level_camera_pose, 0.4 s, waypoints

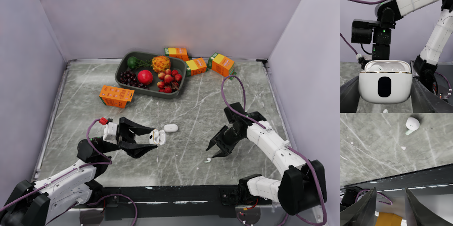R 181 855 352, -34 94 3, 69 27 -67, 34. L -50 666 321, 91 -41 6, 6 -1 -100, 54. Camera 961, 1 85 53, 100 -1 0
R545714338466594503569527433034 L487667330591459506506499400054

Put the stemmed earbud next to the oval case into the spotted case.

R549727339482598496527501404033 L487667330591459506506499400013
